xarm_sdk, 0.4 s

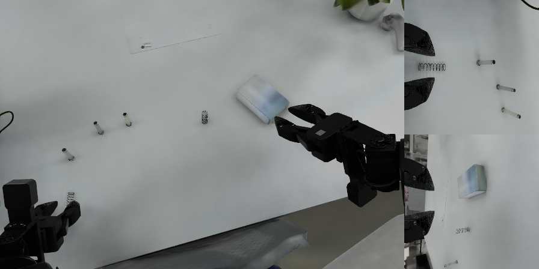R 473 -197 171, 75 25 -61, -31 95 0, 34. L 450 330 42, 60 -16 -78, -25 -97 0, 36. Camera 163 79 888, 40 -11 -91, -27 -96 0
right.set_servo_cartesian([473.2, -197.4, 170.7, 180.0, 52.2, -161.8])
right.set_gripper_position(315)
left.set_servo_cartesian([449.8, 329.9, 42.4, 180.0, -38.3, -14.5])
left.set_gripper_position(328)

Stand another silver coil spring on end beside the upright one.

right.set_servo_cartesian([471.0, -201.4, 171.0, 180.4, 51.8, -161.5])
right.set_gripper_position(318)
left.set_servo_cartesian([449.3, 330.7, 38.4, 180.1, -38.0, -14.6])
left.set_gripper_position(319)
